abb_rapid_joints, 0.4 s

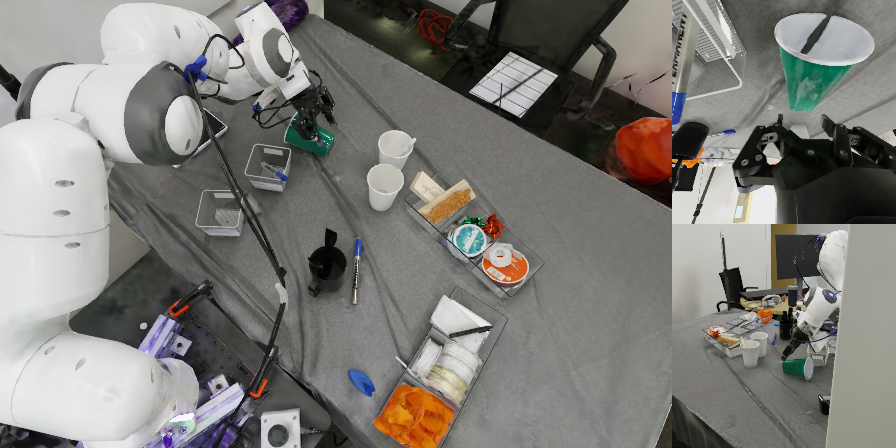R joints 29 51 -9 -82 -28 123 115, 689 163 83, 11 -49 -87, 97 23 0, 68. Camera 182 -291 894, 35 29 -89, 64 -77 0
MoveAbsJ [29.0,50.8,-9.2,-81.7,-28.1,123.2,115.5], vmax, fine, tool0;
g_MoveTo 67.5;

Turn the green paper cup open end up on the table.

MoveAbsJ [28.9,53.0,-8.8,-79.5,-28.1,123.4,115.4], vmax, fine, tool0;
g_MoveTo 67.9;
